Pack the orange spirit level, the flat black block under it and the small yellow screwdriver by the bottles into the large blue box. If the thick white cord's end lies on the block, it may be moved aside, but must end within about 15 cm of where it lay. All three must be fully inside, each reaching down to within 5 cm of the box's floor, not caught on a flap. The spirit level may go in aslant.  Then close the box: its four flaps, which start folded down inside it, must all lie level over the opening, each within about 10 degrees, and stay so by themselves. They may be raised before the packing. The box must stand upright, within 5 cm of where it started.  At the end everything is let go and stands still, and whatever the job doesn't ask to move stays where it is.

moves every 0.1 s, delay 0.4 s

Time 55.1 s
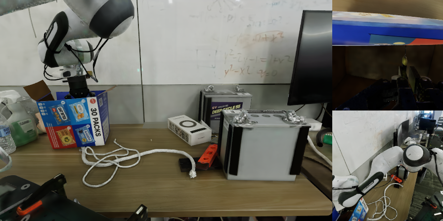C519 R402571446501600502597498524012e462468349

R504491483
R504492486
R503494490e513498496
R502497494e509501498
R501500496
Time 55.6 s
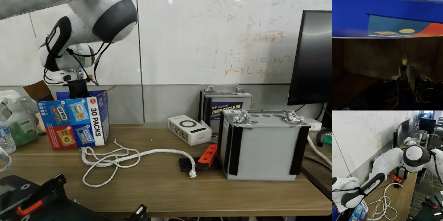C519 R402574443501600500597499526012e464470349

R501502497
R501502497
R500501498
hold
hold
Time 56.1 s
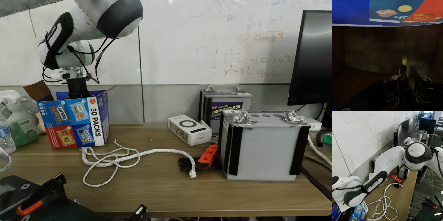C519 R403572441500600501597499526012e467468347

R499502500
R498503500
R499503501
R499502501
hold
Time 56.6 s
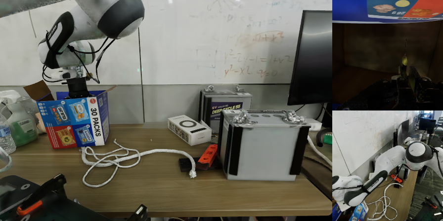C519 R403571440500600500597500526012e468468347

R500499502
R500499503
R500499502
R500500502
hold
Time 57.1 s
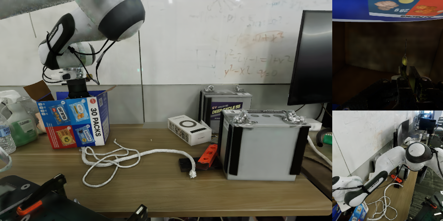C519 R403572440500600500597500526012e468469347

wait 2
R499501499500502500490
R498501498500503500490
R499500497
R499498496
R499496495
R500495494
R500494493
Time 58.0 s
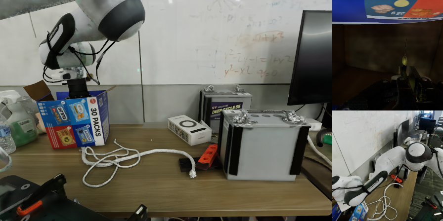C519 R403572440499600500597501524012e468469347

R502494492
R503493490
R504493489
R504493489e509494495
R505494490e509495496
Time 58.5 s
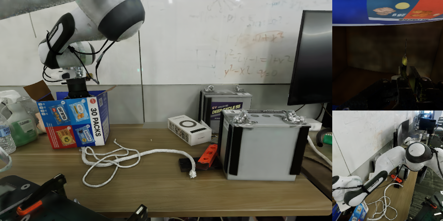C519 R402571440499600500597501523012e468469347

R505495492
R504497493
R503499493
R502499493
R502499493
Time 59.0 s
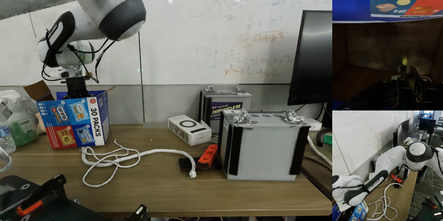C519 R402570439499600500597501523012e469469347

R502499495
R502499497
R501498499
R501498501
R500498502
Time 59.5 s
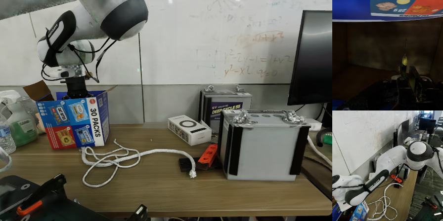C519 R403570438499600500597501523012e471468346

R500498502
R500498502
hold
hold
hold
hold
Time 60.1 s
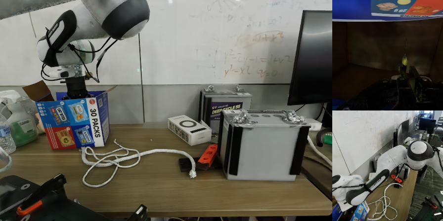C519 R403570437499600499597501523012e471468346

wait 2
R498502506
R497502511
R496501517
R495501522
R495502523
R494504523
R495514517497499501490
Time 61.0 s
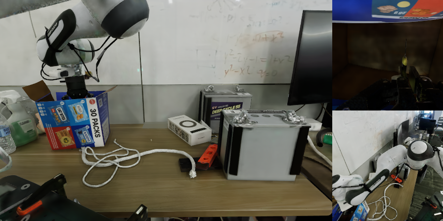C519 R403569438500600500597500523012e471468346

R496525512496499502490
R499529500496499502490
R501529492496498502490
R501522493497498502490
R501510491498498502490
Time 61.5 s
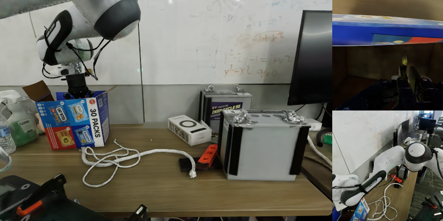C519 R402568445501600503598498521012e466469348

R501501489499498503490e515505497
R502496486499498503490e519500494
R504491483499498503490
R504492486
R503494490
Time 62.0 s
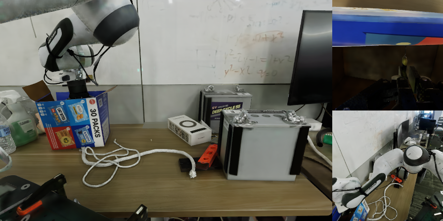C519 R402574443502600500598498521012e466472349

R502497494
R501498496
R500499497
R501498498
R501499498
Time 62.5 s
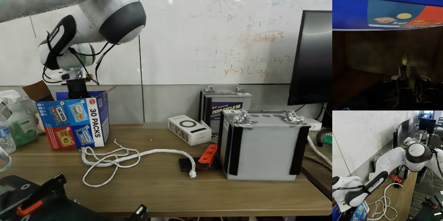C519 R403572439500600500597500523012e469470347

R501499498
hold
hold
hold
R499502500
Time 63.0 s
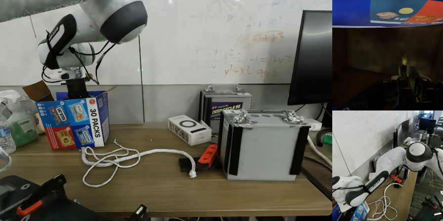C519 R403572439500600500597500523012e470470347

hold
hold
hold
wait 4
R500499502
R500499502
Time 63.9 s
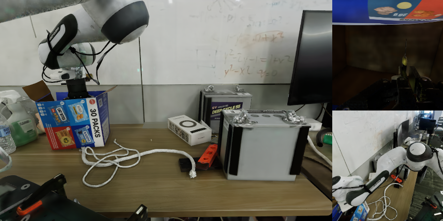C519 R403572438499600500597501523012e471470346

R500500502500501500490
R500501501500502500490
R500501499
R500499497
R501498496
R501496495
R502495494
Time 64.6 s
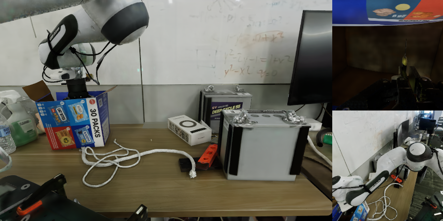C519 R403572438499600499598501522012e471471346

R502495493
R503495491
R503495490
R503494489
R504494489
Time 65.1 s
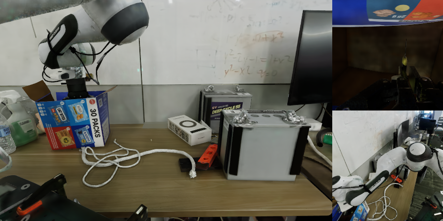C519 R403571438499600499598501521012e471471346

R504494490
R505495491
R505496492
R505496492
R504496493
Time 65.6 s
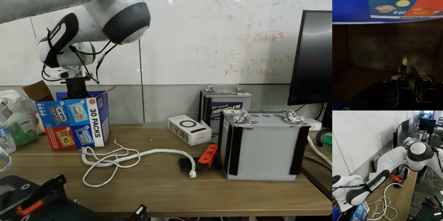C519 R403571437498600499598502521012e472470346

R504496493
R504496494
R504497495
R503497497
R502499499
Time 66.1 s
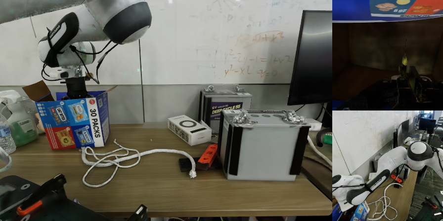C519 R403570436498600499598502521012e473470345

hold
R500502502
R499502502
R499503502
R499502502
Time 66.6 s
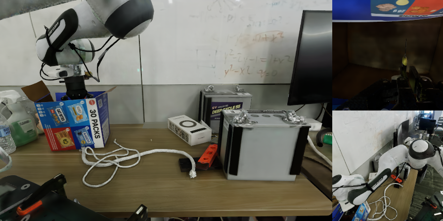C519 R404569435500600499598501521012e474468345

R498501502
R497501502
R497500502
R497500502
R498500501
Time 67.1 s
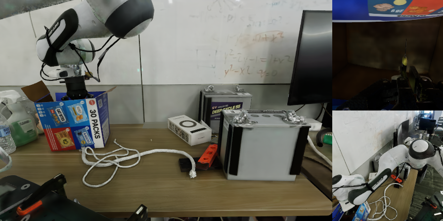C519 R404569434500600499598500521012e474468344

R497500507
R496500512
R495500518
R494500521
R494501522
